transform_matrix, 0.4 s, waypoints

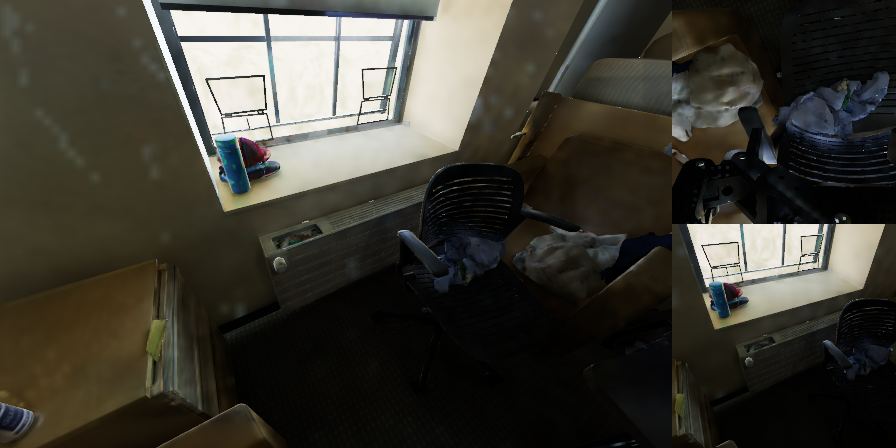R 412 127 613, 12 -15 -98, 9 99 -14, 89. Camera 113 873 783, 75 -14 -65, -17 -98 1
matrix: -0.988 0.094 0.118 0.412 0.076 0.985 -0.153 0.127 -0.131 -0.142 -0.981 0.613; gripper: 0.089

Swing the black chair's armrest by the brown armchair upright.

matrix: -0.965 -0.205 0.165 0.483 -0.260 0.835 -0.486 0.095 -0.038 -0.511 -0.859 0.467
